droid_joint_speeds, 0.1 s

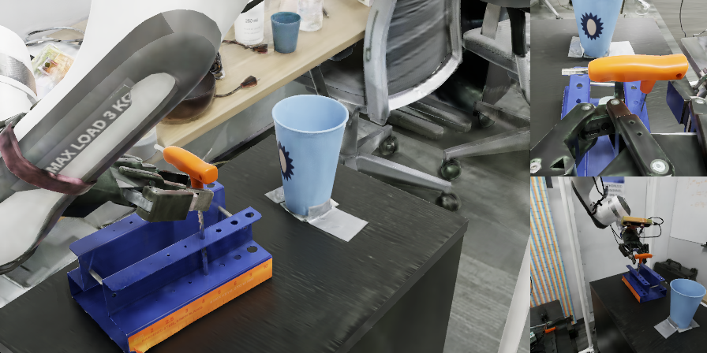R joints 25 34 4 -94 -41 79 -42, 517 84 141, -23 -84 -49, -97 20 12, 44. Camera 35 530 614, 53 -62 -57, -76 -65 0

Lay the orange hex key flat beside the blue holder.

[0.00, 0.00, 0.00, 0.00, 0.00, 0.00, 0.00, 0.54]
